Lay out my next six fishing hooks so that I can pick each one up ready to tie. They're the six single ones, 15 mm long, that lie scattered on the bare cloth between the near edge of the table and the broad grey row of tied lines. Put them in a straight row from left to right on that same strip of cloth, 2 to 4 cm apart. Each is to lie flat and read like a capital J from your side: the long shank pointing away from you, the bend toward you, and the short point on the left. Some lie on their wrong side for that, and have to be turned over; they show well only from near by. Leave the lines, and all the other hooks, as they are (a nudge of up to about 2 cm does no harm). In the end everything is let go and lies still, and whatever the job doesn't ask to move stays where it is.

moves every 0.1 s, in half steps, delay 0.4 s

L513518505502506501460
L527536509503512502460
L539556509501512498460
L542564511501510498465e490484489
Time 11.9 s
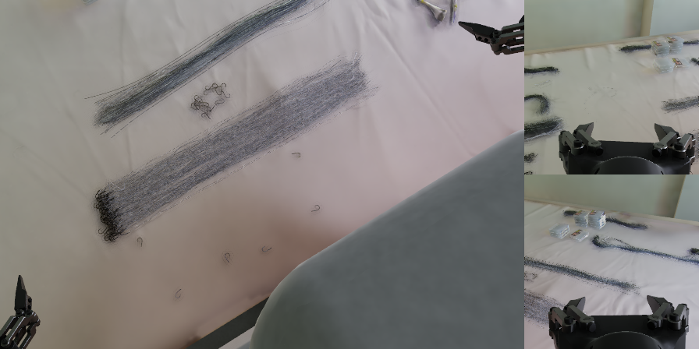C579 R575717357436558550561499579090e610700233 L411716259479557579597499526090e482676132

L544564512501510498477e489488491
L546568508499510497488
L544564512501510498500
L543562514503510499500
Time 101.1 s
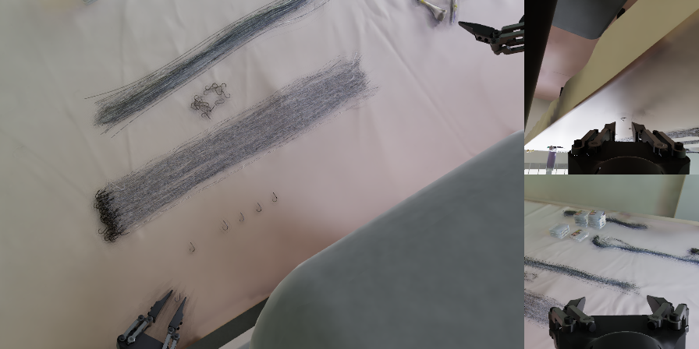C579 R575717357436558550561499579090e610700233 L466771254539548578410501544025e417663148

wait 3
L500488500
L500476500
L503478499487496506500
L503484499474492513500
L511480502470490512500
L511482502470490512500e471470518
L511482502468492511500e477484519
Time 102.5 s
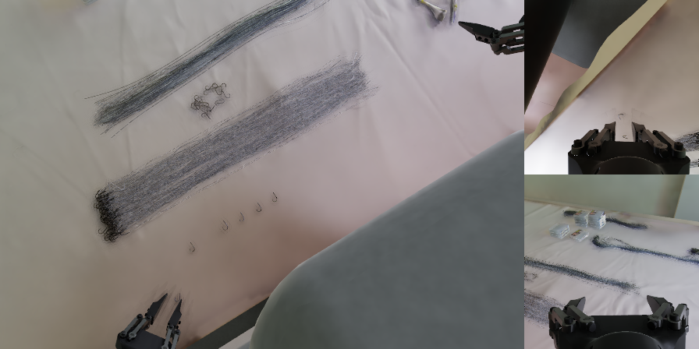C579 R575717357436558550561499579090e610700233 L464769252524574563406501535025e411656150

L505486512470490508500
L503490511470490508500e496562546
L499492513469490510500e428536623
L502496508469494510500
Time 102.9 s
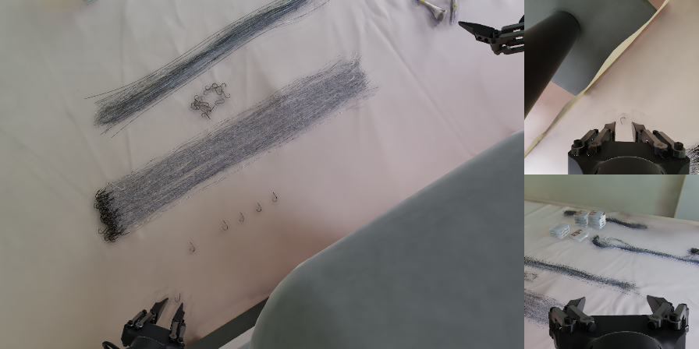C579 R575717357436558550561499579090e610700233 L465769251513589544404501529025e411661153

L494502499462494513500e413508685
L491506499463496511500e440510666
L487510502468496511500e463512638
L484510507478496510500
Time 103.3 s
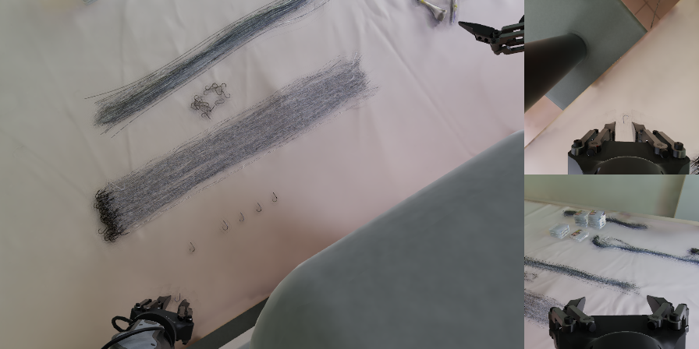C579 R575717357436558550561499579090e610700233 L466768251507597524402503520025e407670167

L494506503488498505500
L495502504e497500517
L496500502
hold
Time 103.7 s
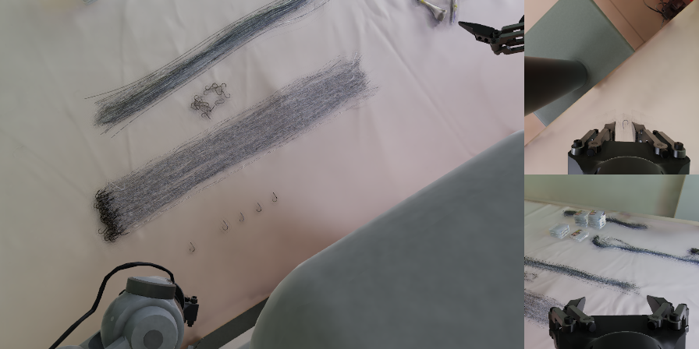C579 R575717357436558550561499579090e610700233 L466770251501600502401501515025e398672191

hold
hold
hold
L501506503
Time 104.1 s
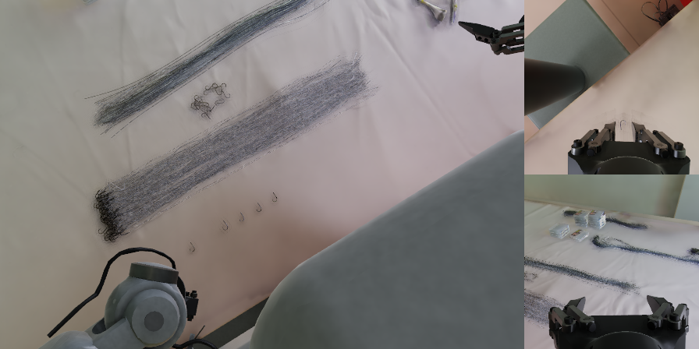C579 R575717357436558550561499579090e610700233 L465770251500600500401500515025e398673195

L501512505
L500514504e491490527
L500514500e486484531
L496508500
L497506498
L497506498500500500482e493488517
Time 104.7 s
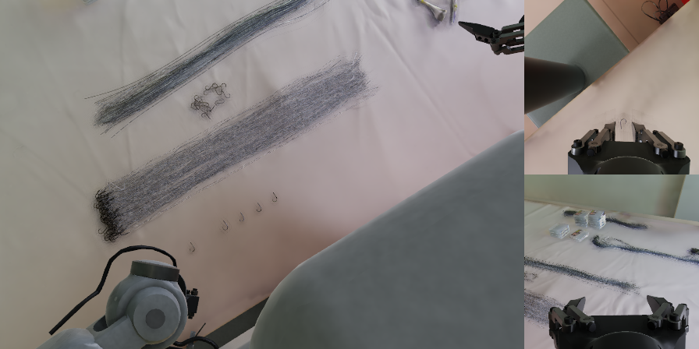C579 R575717357436558550561499579090e610700233 L466772252501600500401501514025e398673197

L497506498500500500482e493488517
L498506496499500502488
L500502493
L501502494
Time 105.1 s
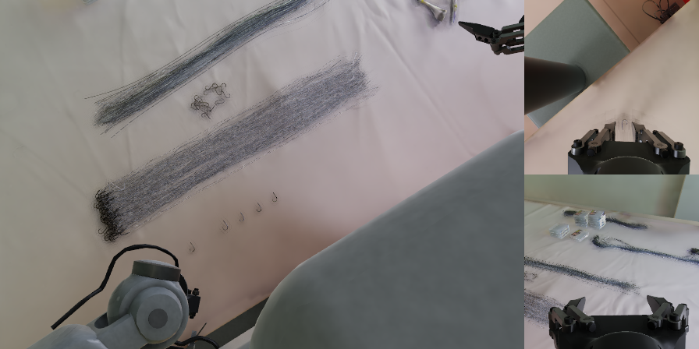C579 R575717357436558550561499579090e610700233 L466772252501600501401501515021e396671200

L501502494
L501502494
L501492494
L501484494
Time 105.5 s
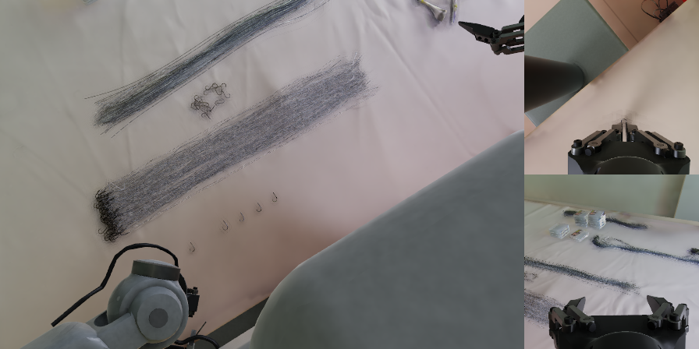C579 R575717357436558550561499579090e610700233 L465773252500600501401500515007e396670202

L509476512e488478537
L514470531e490478561
L508478530
L501492510
hold
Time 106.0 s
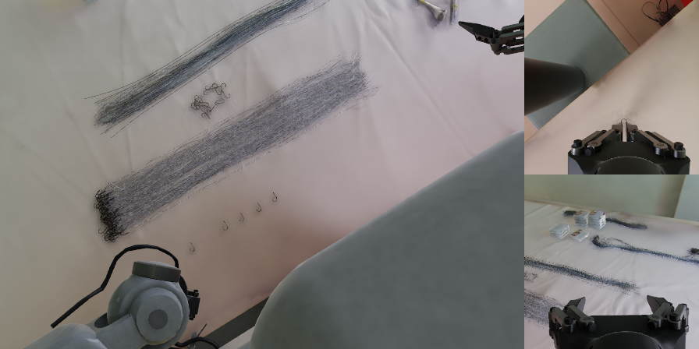C579 R575717357436558550561499579090e610700233 L466771251500600499401501514007e395670203

hold
hold
L505496512500486500500
L511492525500470500500
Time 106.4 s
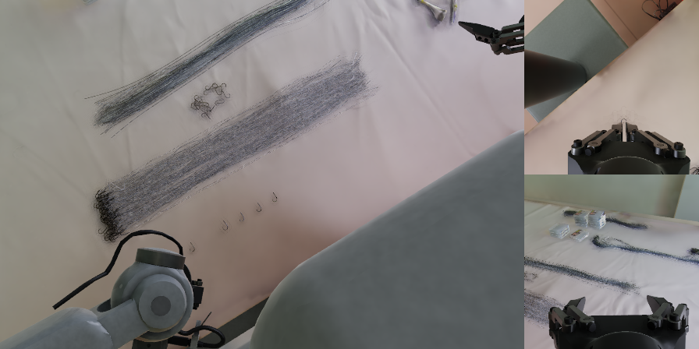C579 R575717357436558550561499579090e610700233 L467768255500600500401500515007e395668210

L520494544501466498500
L525500552500466500500e516516560
L526502559502464501500e520518569
L521502559502468501500
L509504536500480500500
L510506531500480500500
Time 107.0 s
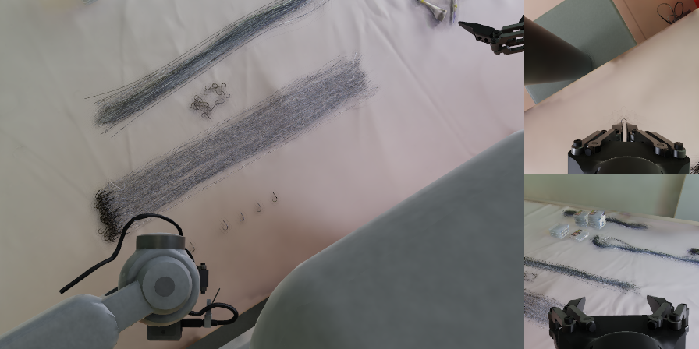C579 R575717357436558550561499579090e610700233 L471767261501600499400501491007e397671215

L512508528499476502500e512504539
L515506530500478500500e512498547
L506508525502482501500
L503512518500482500500
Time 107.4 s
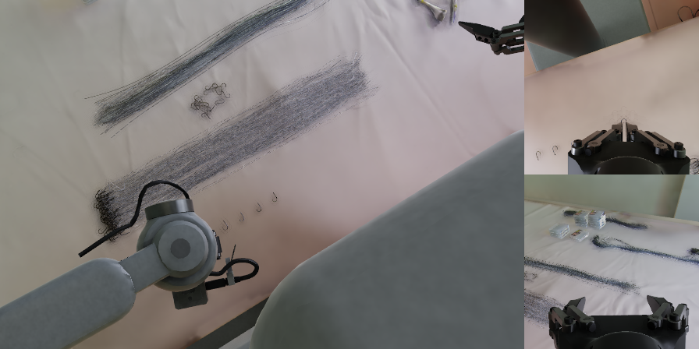C579 R575717357436558550561499579090e610700233 L474768270500600500404500473007e400674225

L506512513500484500500
L505510512499486502500e504492528
L507508508500490500500e501484533
L499508509
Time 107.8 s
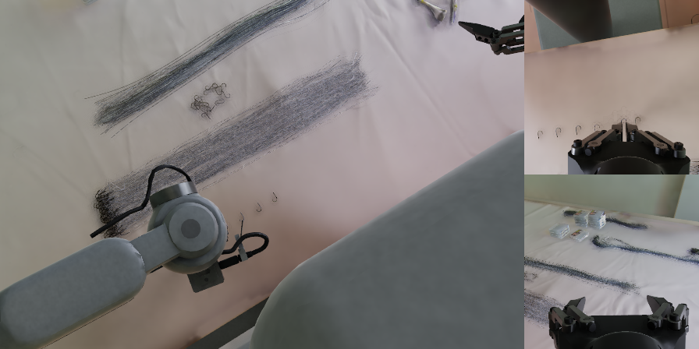C579 R575717357436558550561499579090e610700233 L477769275501600501409501459007e402674231

L496510502
L499508502
L500508500e500486521
L501506498499500502519e500486521
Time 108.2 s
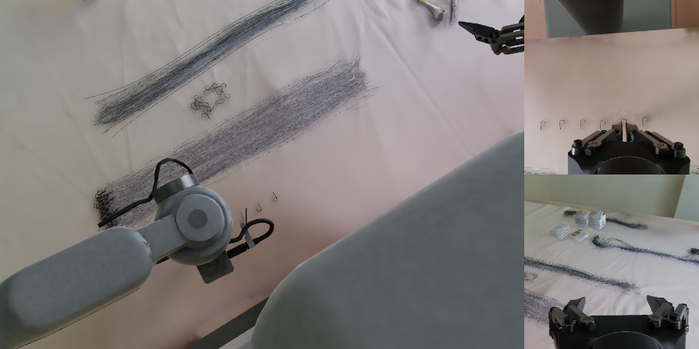C579 R575717357436558550561499579090e610700233 L478771276501600501412501453007e403674234

L496502502499500502519
L499500502500500500515
hold
hold
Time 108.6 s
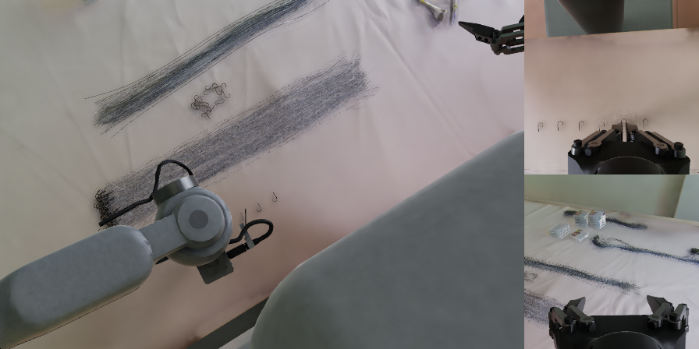C579 R575717357436558550561499579090e610700233 L478772276500600501412501453011e403673235

hold
hold
hold
hold
